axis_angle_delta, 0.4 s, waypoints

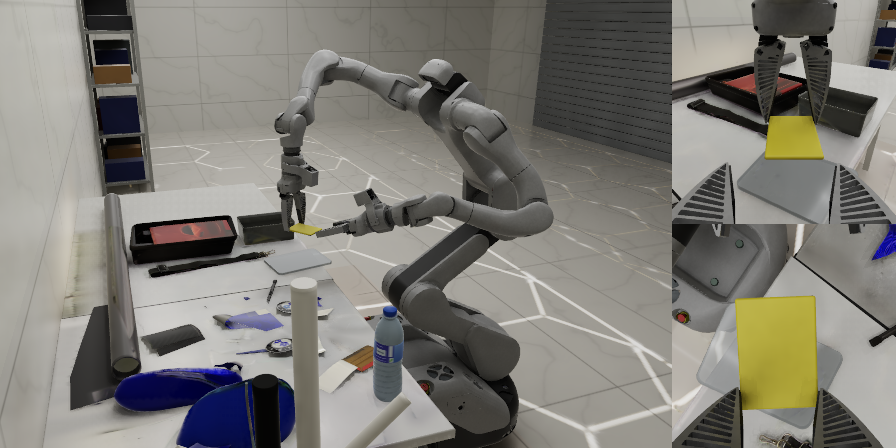R 471 -117 149, 0 0 -100, 83 56 0, 66. L 393 8 162, 55 -74 -37, -80 -60 0, 88. Camera 976 1689 831, -32 -88 -34, -94 34 0

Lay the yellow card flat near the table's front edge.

right position: 0.0 0.8 0.1; rotation: -0.02 -0.01 1.00 0.5; gripper: 5.5
left position: 0.0 -0.6 0.0; rotation: 0.00 -0.01 -1.00 1.6; gripper: 9.0
